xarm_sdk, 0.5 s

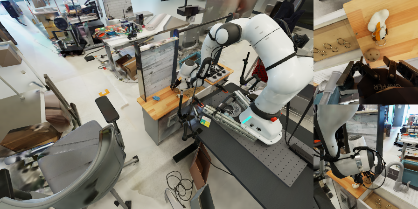R 618 95 22, 28 4 -96, 15 99 8, 78. Camera -109 727 884, 57 -33 -75, -50 -86 0
arm.set_servo_cartesian([617.7, 94.7, 22.3, 175.1, 15.8, 169.9])
arm.set_gripper_position(748)

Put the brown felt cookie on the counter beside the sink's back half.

arm.set_servo_cartesian([573.2, 93.2, 107.9, 175.0, 16.0, 169.4])
arm.set_gripper_position(839)
